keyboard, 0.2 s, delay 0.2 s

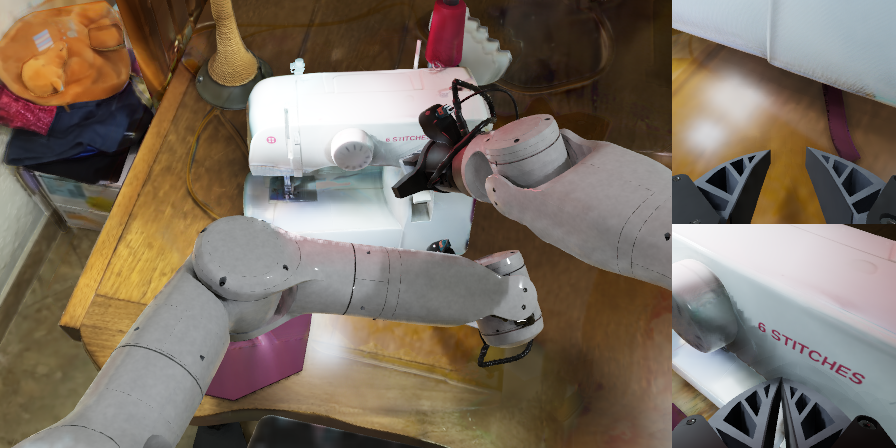R 106 762 535, -43 71 55, 80 1 60, 0. L 150 958 429, -20 88 42, 92 2 39, 36. Camera 1005, 1 87 50, 100 -1 0

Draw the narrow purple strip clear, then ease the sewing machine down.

R> w1 L> d7 f1 w3 q1
